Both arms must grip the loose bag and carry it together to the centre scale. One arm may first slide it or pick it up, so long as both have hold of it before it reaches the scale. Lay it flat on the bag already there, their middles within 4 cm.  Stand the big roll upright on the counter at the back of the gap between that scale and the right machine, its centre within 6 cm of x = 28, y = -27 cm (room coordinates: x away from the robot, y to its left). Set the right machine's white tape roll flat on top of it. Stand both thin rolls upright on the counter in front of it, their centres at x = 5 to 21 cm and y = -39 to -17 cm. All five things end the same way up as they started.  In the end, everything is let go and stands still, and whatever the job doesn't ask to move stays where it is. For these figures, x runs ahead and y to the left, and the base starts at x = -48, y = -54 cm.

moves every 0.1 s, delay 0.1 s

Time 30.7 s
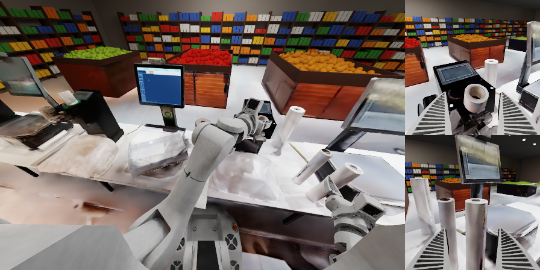C541 R653627312569521569571499430094e557577184 L570585373560534573576505435096e464595271 E500542

L499513495
L499508497
L500504498
L500502498
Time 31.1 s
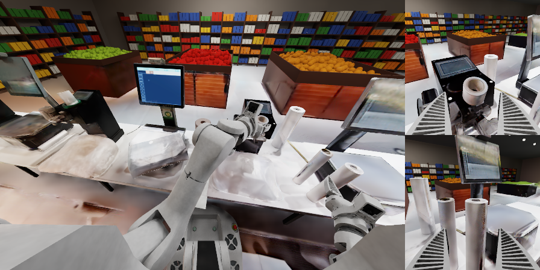C541 R653627312569521569571499430094e557577184 L569588372559537572576505435096e464595271 E500542

hold
hold
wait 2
R506502505 L506503506
R513503511 L511506512
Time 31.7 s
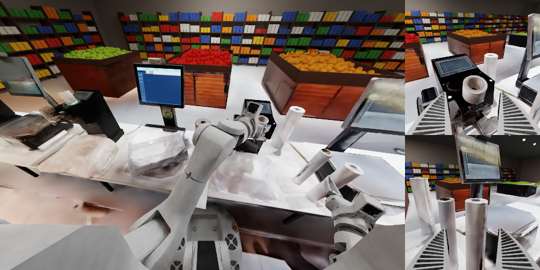C541 R654627313569521569571499430094e558578185 L570590372559538571576505435096e465594271 E500542

R519504519 L517505519
R523505523 L521505524
R524504525 L518503521
R523503524 L513500516e499493516
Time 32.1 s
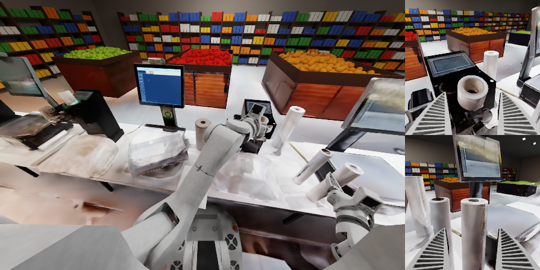C541 R662630319569522569571499430094e563583191 L577595378559539571575505435096e467592274 E500542

R518502520 L508498512501500499460e495494514
R514502516 L502498511502500500460
R509501510501501499460 L502497506502500500460
R506500507501501499460 L501497504501500500460
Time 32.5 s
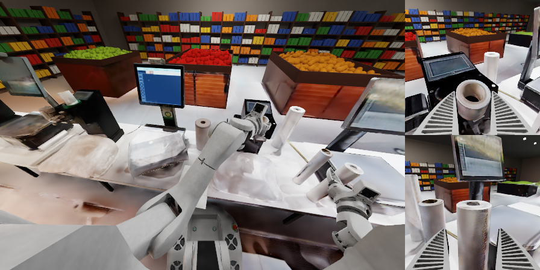C541 R669631326569521569571499429084e568588198 L580595382559538571575504434064e468590279 E500542

R503499504500500500460 L500490502501500500460
R501499502500500500460 L499482502501500499460
R500494501500500500460 L490474505e493493515
R499488501500500500460 L480470507e488492519
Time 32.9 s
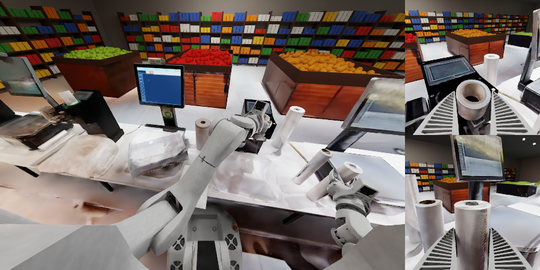C541 R671631328569521569571499429062e569589200 L580591382560537571575504434064e468589280 E500542

R499485500 L474471512
R489479501 L484480507
R479473502 L492488503
R473471504 L494492502
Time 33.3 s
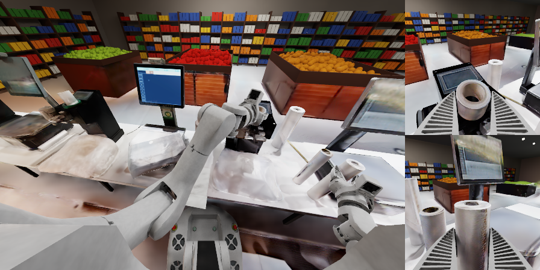C541 R668625328570522568570499429062e569588198 L573583385560537571576505435064e464587285 E500542

R480481502 L496494502
R482483502 L498496501e493496508
R482482502 L499498501e492496509
R482481503 L496497505
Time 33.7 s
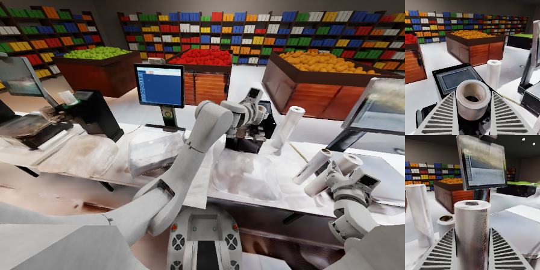C541 R660618330570522569570499429062e567586194 L573582385560537571575504434064e463587287 E500542

R485484501 L499495502
R488487501 L500496501
R490489501 L500497501
R492492500e493499498 L500497501e494496507
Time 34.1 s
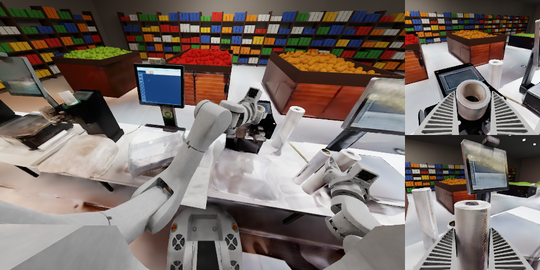C541 R655612331569522569571499429062e566585193 L572582385560537571575504434064e462586288 E500542

R493493500e493500499 Le493495508
R493493500 L497499502
R494492501
R495493500
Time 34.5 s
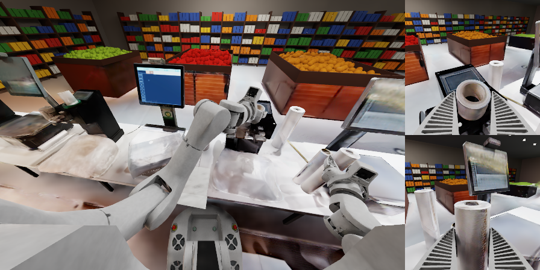C541 R653611331569522569571499429062e564585193 L572581386560536572576505435064e460586289 E500542

R494494500
R494494500 Le493495507
R497495500 Le494495507
R498496500 L498500502
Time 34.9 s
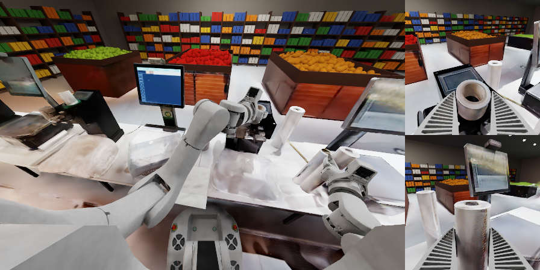C541 R652609331569522569571499429062e564585193 L572581385560537571575504434064e459585290 E500542

R499497499
R499496499
R499497500
R499497500
R499497500
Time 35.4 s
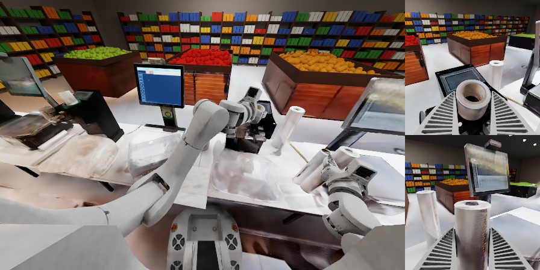C541 R651609331569522569571499429062e564585193 L572581386560536571576505435064e458585291 E500542

R499497499
hold
hold
hold
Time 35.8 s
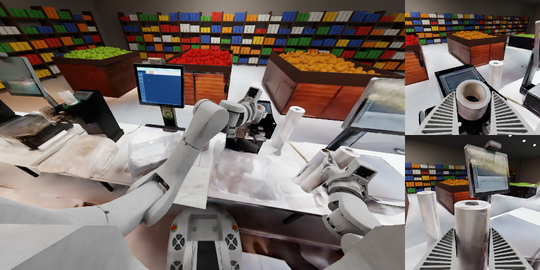C541 R651609331569521569571499429062e564584192 L572581386560536571575504435064e458585291 E500542

hold
R491500501500498500490 L493500505499498500490
R482500502500496500490 L486500511498497500490
R473500503500493500490 L478502517498496500490
R467500504500491500490 L474503520498495500490
R464500504500491500490 L472505521497494501490
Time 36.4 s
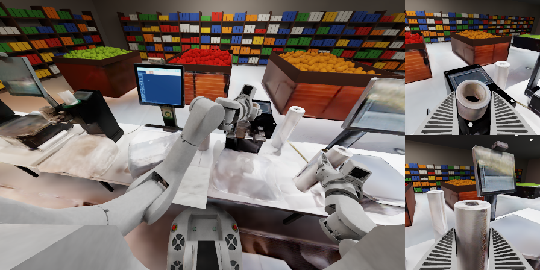C541 R643609332565521573575499434062e563582189 L566581391557537574579503438064e457584292 E500542

R464500503500492500490 L472505521496495501490e489494508
R465500503500491500490 L472503521497495500490e487493509
R465500504500491499490 L468503525498494501490
R464500504500491499490 L470503523498494500490
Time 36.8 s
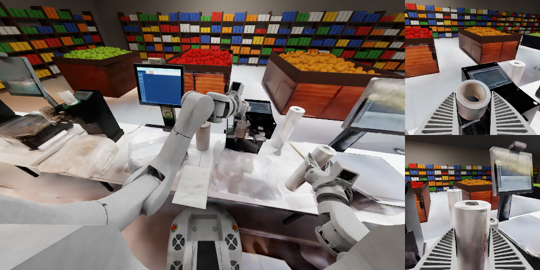C541 R629609334555521581583499444062e563576183 L555582400551541576583500444064e454583294 E500542

R464500504500491500490 L471503522497494500490
R464500504500491500490 L472505521497494500490
R464500504500491500490 L473506520497495500490e488493508
R464500504500491500490e499493493 L474509518497495500490e485493507
